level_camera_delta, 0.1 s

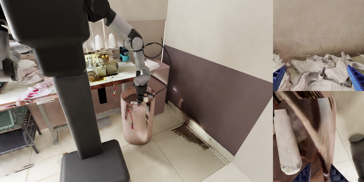R 22 723 952, -2 98 21, -2 20 -98, 28. L -773 291 1091, -20 27 94, 98 -2 22, 103. Camera 520, 0 52 85, 100 0 0

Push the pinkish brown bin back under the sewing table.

R499498516503500500499
